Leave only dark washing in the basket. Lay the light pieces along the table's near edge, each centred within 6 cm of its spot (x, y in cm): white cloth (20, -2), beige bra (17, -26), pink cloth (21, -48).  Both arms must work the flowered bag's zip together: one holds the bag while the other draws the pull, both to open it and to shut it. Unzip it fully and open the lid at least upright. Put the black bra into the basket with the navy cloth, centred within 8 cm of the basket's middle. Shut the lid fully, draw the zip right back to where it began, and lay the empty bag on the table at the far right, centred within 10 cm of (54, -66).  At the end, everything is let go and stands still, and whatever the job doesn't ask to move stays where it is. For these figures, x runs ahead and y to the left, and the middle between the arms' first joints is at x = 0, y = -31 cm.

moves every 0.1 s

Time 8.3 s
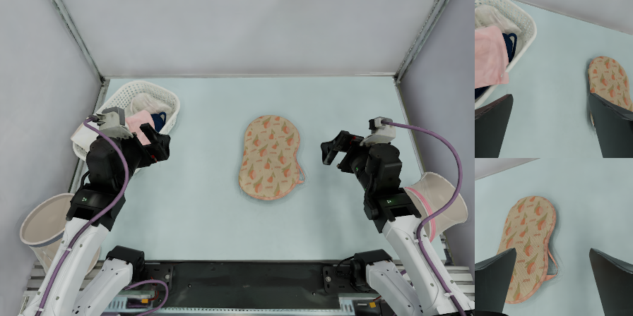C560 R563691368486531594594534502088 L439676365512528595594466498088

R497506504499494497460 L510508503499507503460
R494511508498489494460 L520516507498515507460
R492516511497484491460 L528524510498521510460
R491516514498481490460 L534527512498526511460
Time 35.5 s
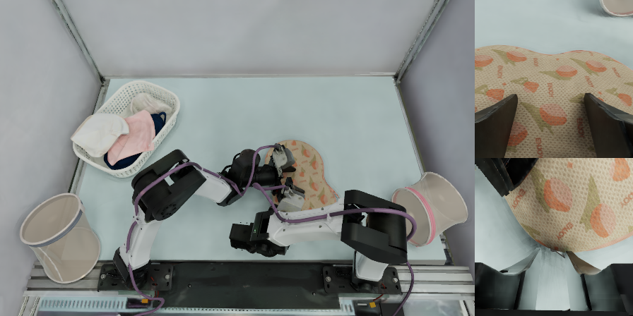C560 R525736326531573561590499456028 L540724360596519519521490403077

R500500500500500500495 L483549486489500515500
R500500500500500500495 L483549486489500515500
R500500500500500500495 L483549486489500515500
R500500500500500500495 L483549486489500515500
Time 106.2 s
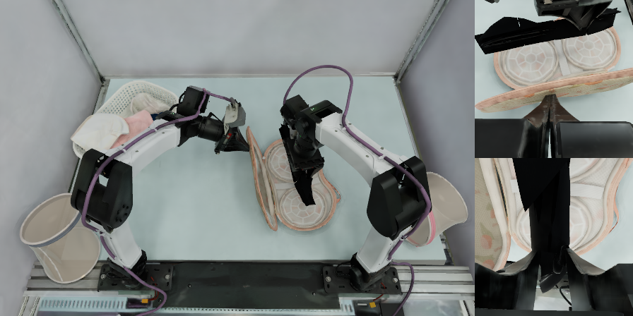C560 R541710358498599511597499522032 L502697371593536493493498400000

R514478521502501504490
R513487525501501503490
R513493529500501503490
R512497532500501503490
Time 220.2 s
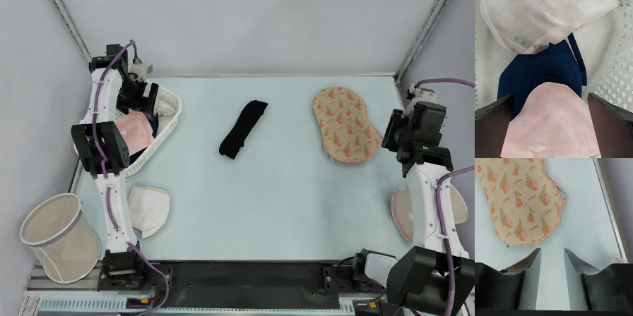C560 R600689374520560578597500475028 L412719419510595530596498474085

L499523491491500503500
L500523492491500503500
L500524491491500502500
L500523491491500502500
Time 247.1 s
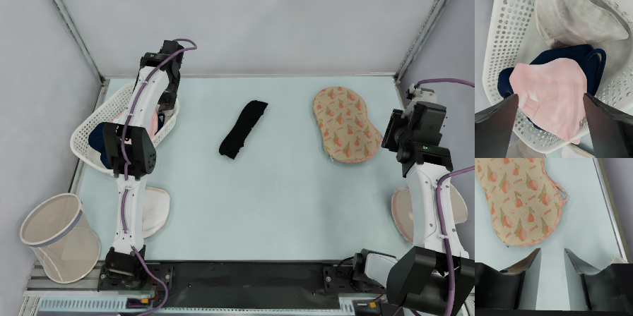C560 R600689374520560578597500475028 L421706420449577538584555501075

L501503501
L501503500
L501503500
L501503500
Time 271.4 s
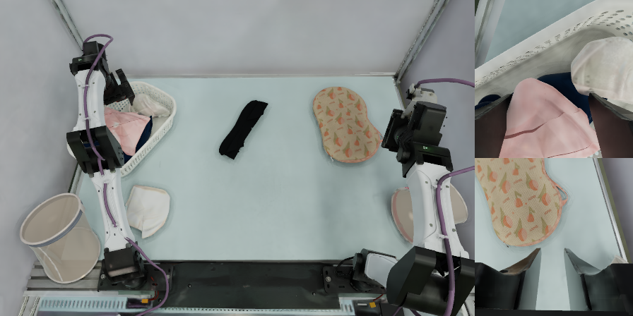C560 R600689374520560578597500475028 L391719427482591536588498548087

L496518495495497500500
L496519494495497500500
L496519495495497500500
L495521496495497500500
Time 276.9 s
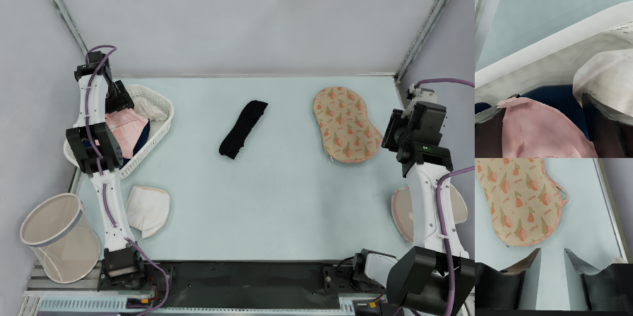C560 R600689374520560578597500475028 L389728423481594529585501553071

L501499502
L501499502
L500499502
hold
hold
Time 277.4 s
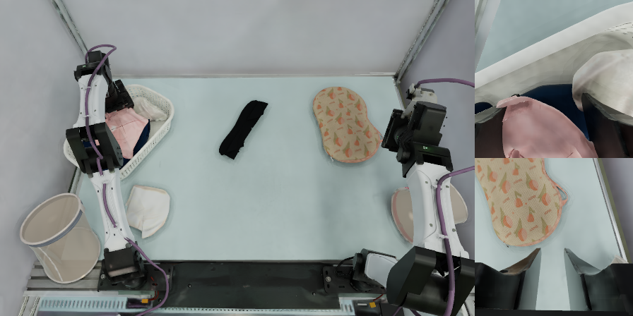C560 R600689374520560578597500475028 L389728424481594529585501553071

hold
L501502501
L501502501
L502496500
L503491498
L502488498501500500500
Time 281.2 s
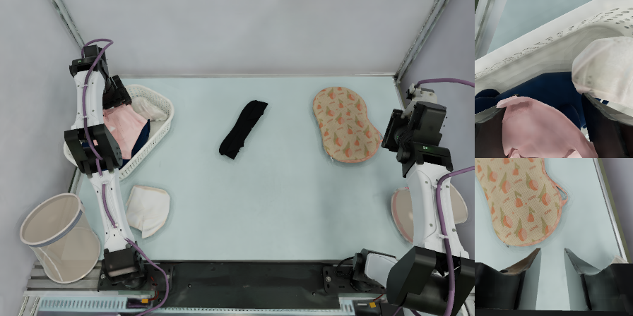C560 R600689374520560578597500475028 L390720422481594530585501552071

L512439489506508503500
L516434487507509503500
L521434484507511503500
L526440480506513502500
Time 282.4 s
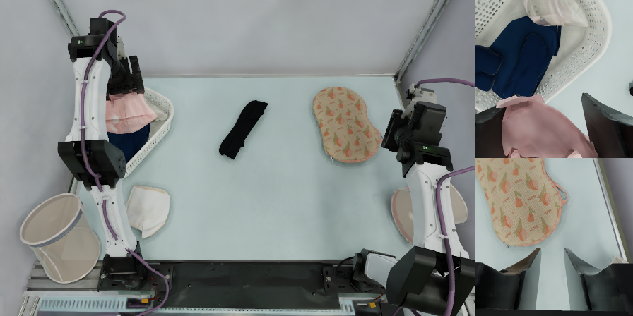C560 R600689374520560578597500475028 L414684407490590543597499524071

L503488493501504501500
L500491496501503501500
L499492499502502501500
L499491500503502501500
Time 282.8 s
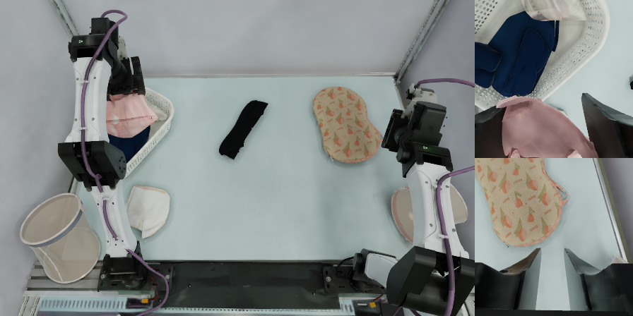C560 R600689374520560578597500475028 L415683405491590542598500522071

L499491501503502501500
L500492500503501501500
L500492500
L500494500
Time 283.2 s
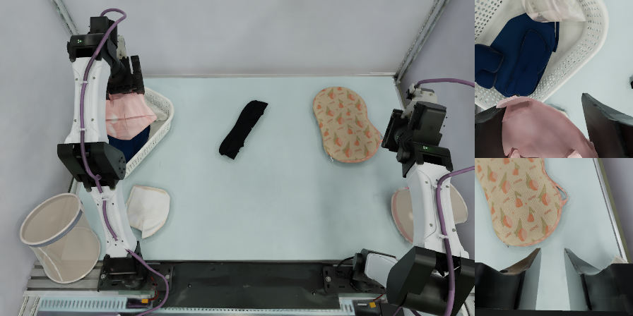C560 R600689374520560578597500475028 L415681405491590543598500521071

L499497501
L499501502
L500502502
L500502502
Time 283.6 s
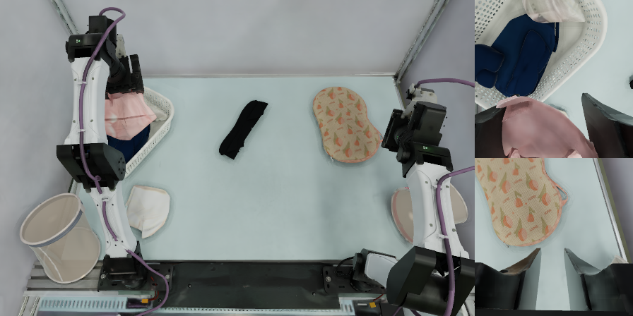C560 R600689374520560578597500475028 L415680405491589544598500521071

L500502502
L499502502
L500502501
L500502501
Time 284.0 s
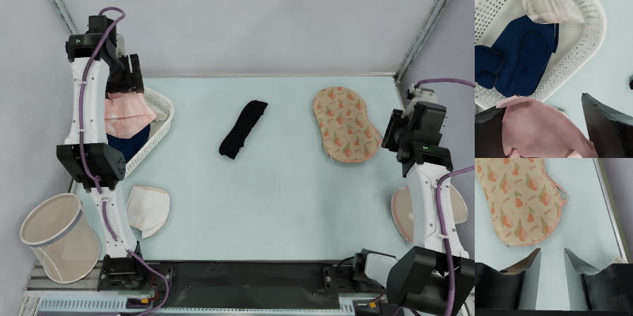C560 R600689374520560578597500475028 L415680405491589545598500521071

L500503501
L500503500
L500503500
L500503500
L500503499
L500503499
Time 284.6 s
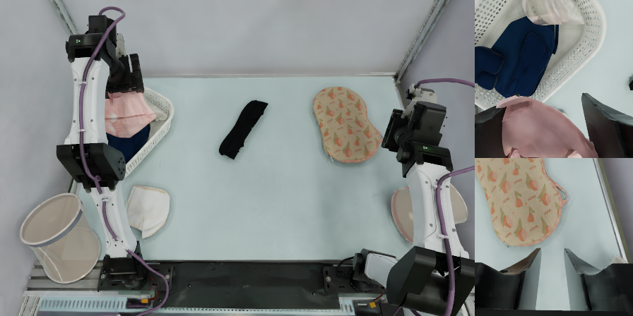C560 R600689374520560578597500475028 L415680405491589545598500521071

L500502499
hold
hold
hold
L514501494499504500500
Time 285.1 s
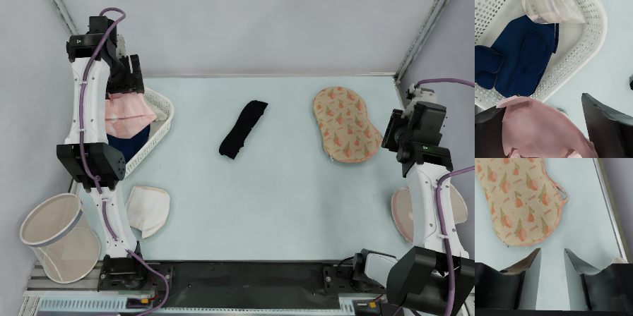C560 R600689374520560578597500475028 L415681405491589544598500521071

L527503487499507500500
L539504481498509500500
L533497486501508500500
L533490489504507500500
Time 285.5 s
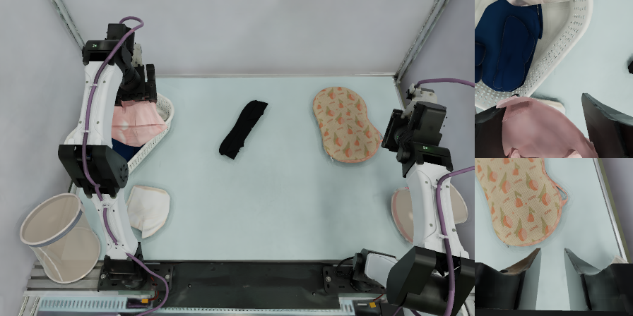C560 R600689374520560578597500475028 L426684400495591541599501511071

L531493489504507500500
L536500483501507500500
L528500487501505500500
L531499488501506500500
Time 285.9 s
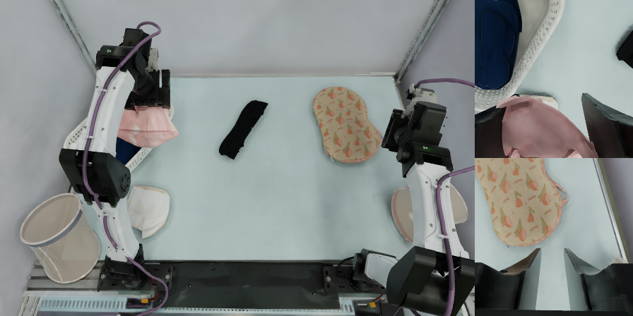C560 R600689374520560578597500475028 L436684395499591541600500502071

L531499488501506500500
L536501483501507500500
L527500486501505500500
L529499485501505500500
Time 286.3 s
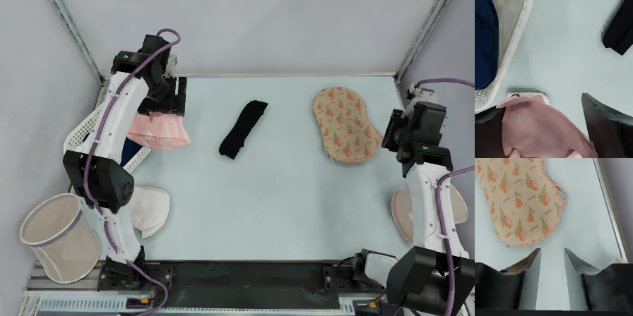C560 R600689374520560578597500475028 L447685391503592540600500493071

L529498486501505500500
L535501483500506500500
L526502486500504501500
L529502485500505501500
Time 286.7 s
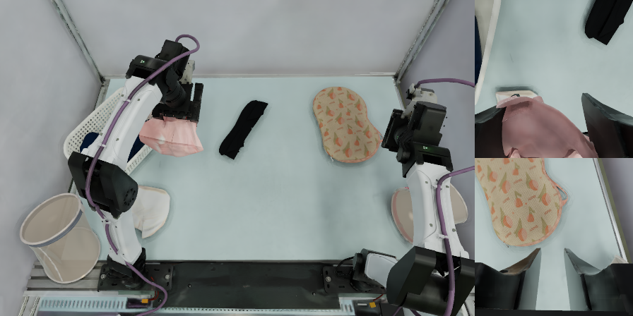C560 R600689374520560578597500475028 L457686386506592539599499485071

L529502485501504501500
L533502482501505501500
L537504480500506501500
L540504479500506500500
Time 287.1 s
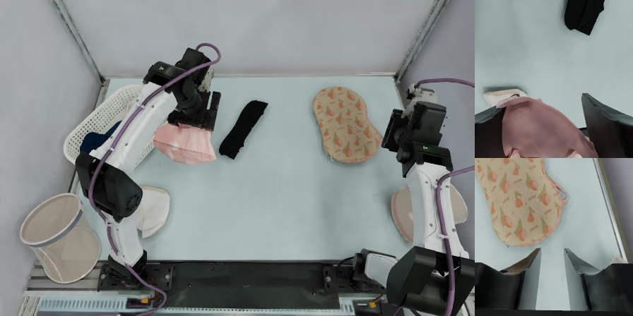C560 R600689374520560578597500475028 L468687381509592538597499477071

L537505481500505500500
L535508481500503501500
L536510481500503501500
L535512482499503501500
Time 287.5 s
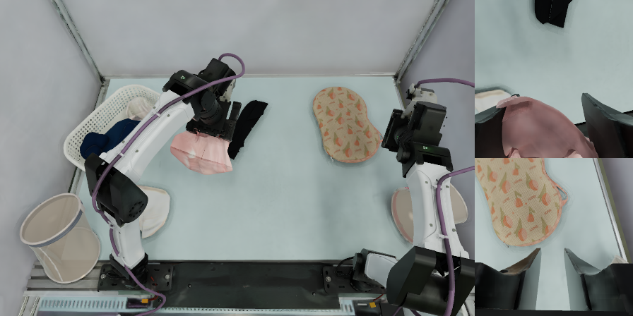C560 R600689374520560578597500475028 L481688374513592537595498470071

L535515483499502501500
L536518484499501502500
L534521485498501503500
L536525485497501503500
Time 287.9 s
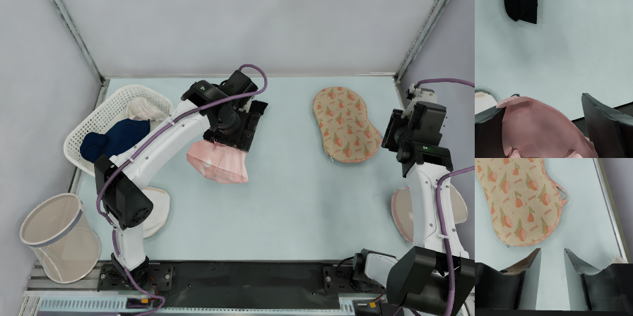C560 R600689374520560578597500475028 L491689368517592536594497465071

L537526485497501503500
L536522487499500502500
L538519487500501502500
L540517487500501501500
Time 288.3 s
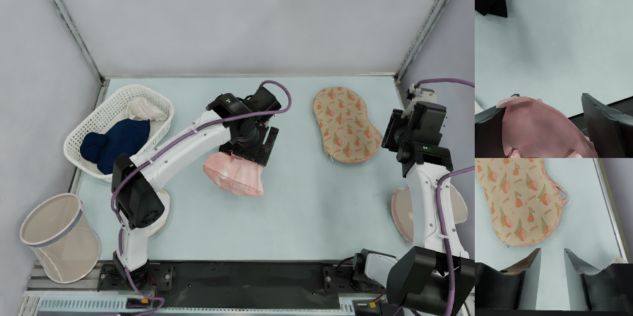C560 R600689374520560578597500475028 L502695361516593532592497461071

L539515489
L539516488500501501500
L538517486500501501500
L537516486
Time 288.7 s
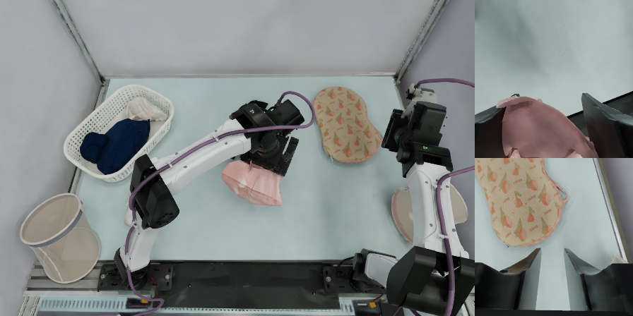C560 R600689374520560578597500475028 L516699355519593531590496456071

L537517485500501502500
L538518485500501502500
L534518485500501503500
L532521484499501504500
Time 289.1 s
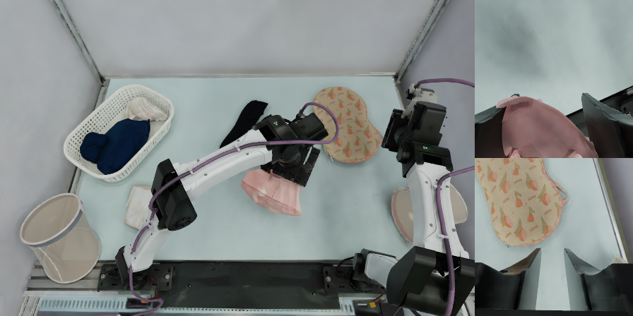C560 R600689374520560578597500475028 L529702350523593530588494453071

L532523483499501504500
L529522486499501504500
L527529492500501505500
L525534499500501505500
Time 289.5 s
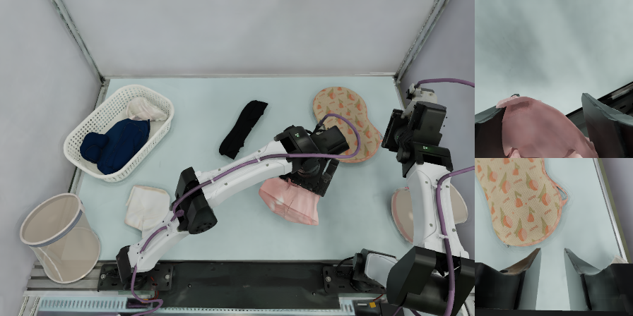C560 R600689374520560578597500475028 L540706346525592529586492450071

L516531503500500505500
L510535510501499505500
L505537515501498505500
L508536522503498502500
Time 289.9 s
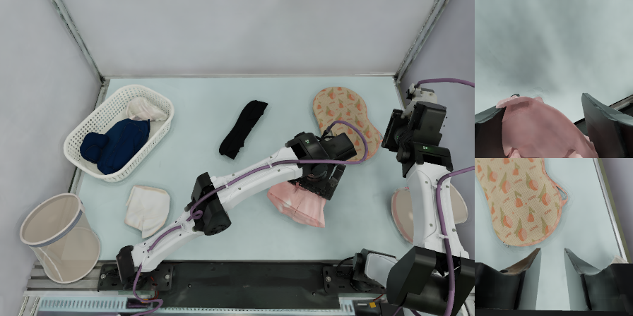C560 R600689374520560578597500475028 L546715347525593529586493449071

L513539527504499500500
L514542531505499500500
L511543532505499501500
L506537527504499502500
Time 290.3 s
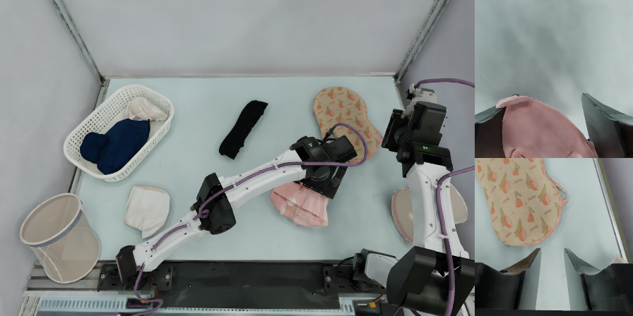C560 R600689374520560578597500475028 L551723352527591531586492449071

L504531523504499502500
L504522520504500501500
L506518520505500500500
L503517518504499500500
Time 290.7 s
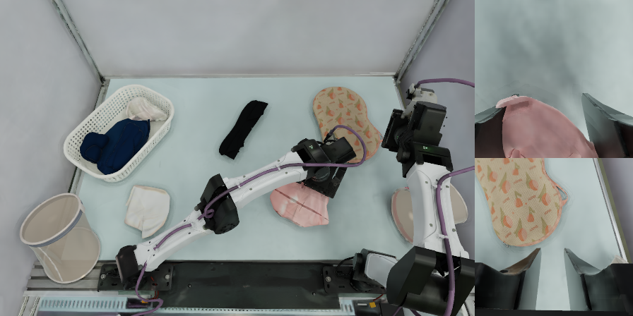C560 R600689374520560578597500475028 L553729356527591532585492449071

L500520516503499502500
L498520515503499502500
L499519515503499502500
L499519515503499502500
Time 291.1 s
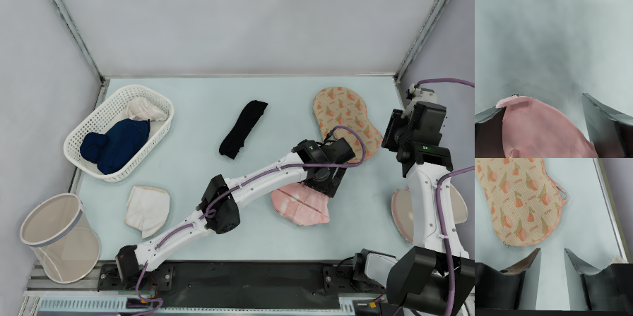C560 R600689374520560578597500475028 L554732357528590533585492449071

L499520515503499502500
L499521514503499503500
L498518513503499503500
L498515512503499502500
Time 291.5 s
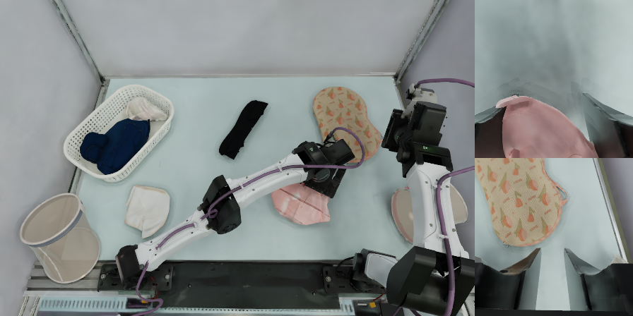C560 R600689374520560578597500475028 L555735359528590533585493449071

L497511511502499502500
L497509511502499502500
L496510510502499502500
L496510510502499503500
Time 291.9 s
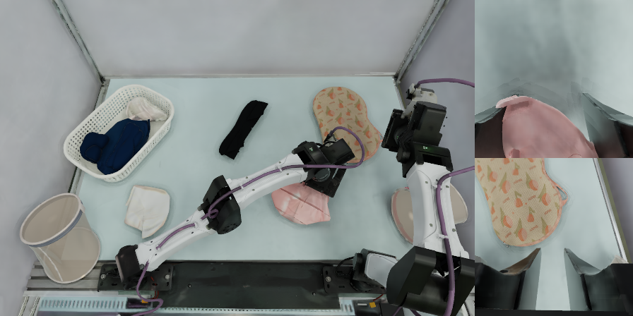C560 R600689374520560578597500475028 L555735360528590534585493449071

L495511508502499503500
L496509506501499503500
L498503503
hold
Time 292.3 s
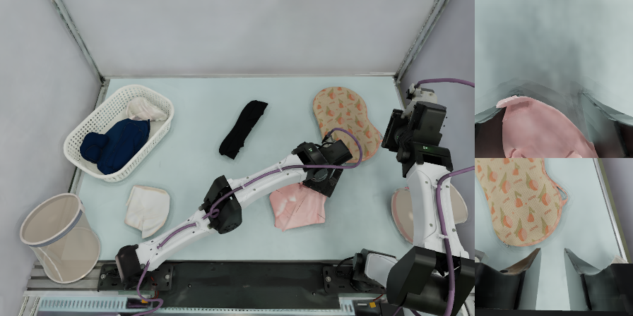C560 R600689374520560578597500475028 L554739362526590535586496449071

L501496499
L501497499
L501498499
L501498499
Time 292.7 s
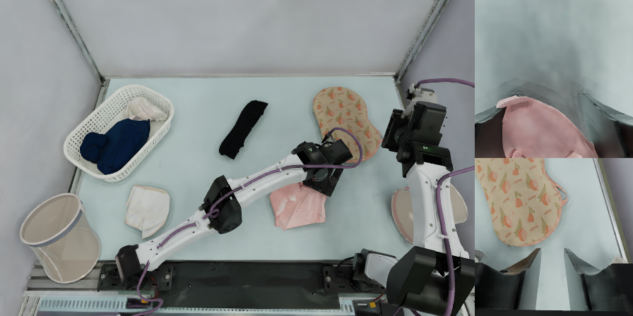C560 R600689374520560578597500475028 L554738362526590536586496449071

L501498499
L501498499
L500498499
L500498499
L501498499
L500498499
L500498499
L500498499
L500498499
L500498499
L500498499
L500498499
L501498499
L501498499
L501498499
L501498499
L501498499500500500517
L501498500500500500517
L501498500500500500514
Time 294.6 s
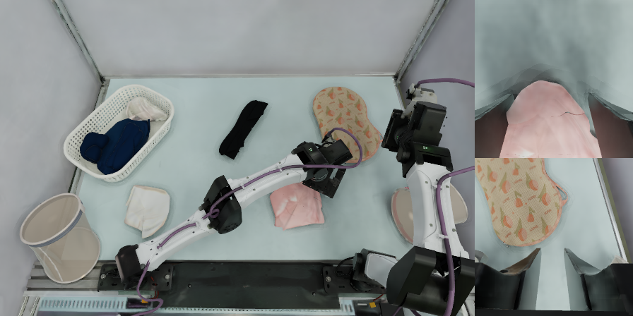C560 R600689374520560578597500475028 L553738362525590536586496449087

hold
hold
hold
hold
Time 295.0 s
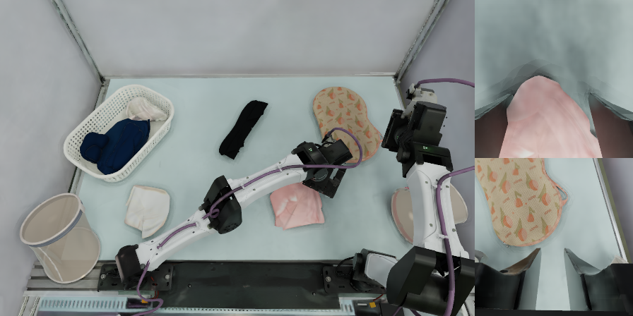C560 R600689374520560578597500475028 L553738362525590536586496449087

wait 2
L499489499
L497479498
L493465496
L490451495
L479442498
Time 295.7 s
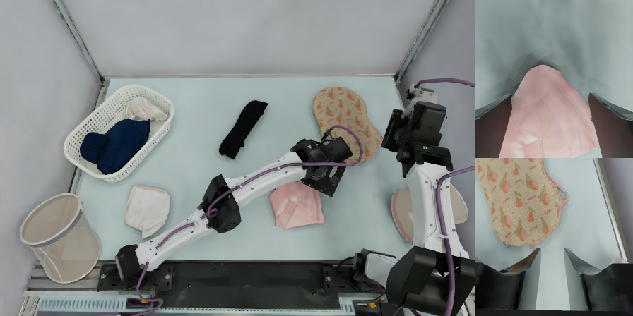C560 R600689374520560578597500475028 L552735361524590535586497449087

L469440500
L473458501
L479479502
L495493507
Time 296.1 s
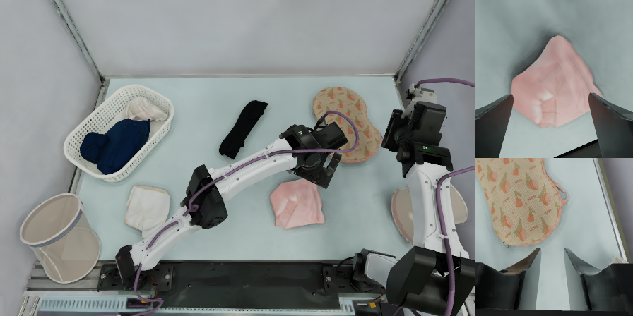C560 R600689374520560578597500475028 L544716359525590536587496450087

L503508507
L501517504
L499517503498501502500
L499514502
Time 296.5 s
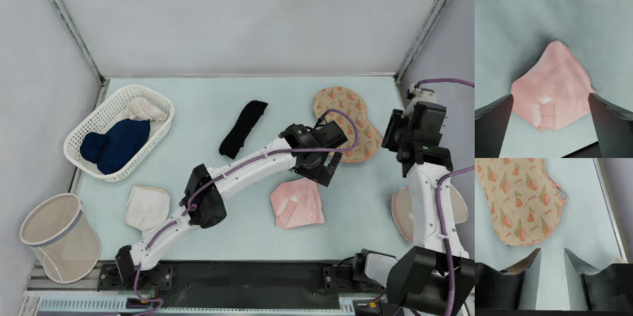C560 R600689374520560578597500475028 L545716360526589537586495450087

L499511502
L500509501
L500507500
L500506499
